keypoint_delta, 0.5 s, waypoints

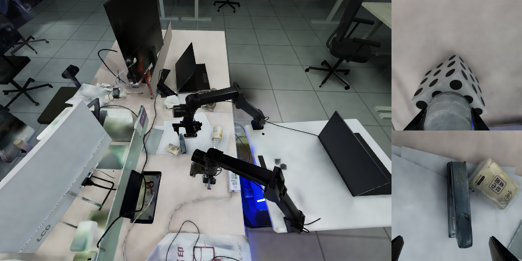R -55 846 549, -14 97 -22, -97 -18 -17, 86. L 76 870 297, 1 100 -1, 15 0 99, 41. Camera 945, 0 83 56, 100 0 0

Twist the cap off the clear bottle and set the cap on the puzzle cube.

R491499504501501496495495488 L501500499494500461506500542
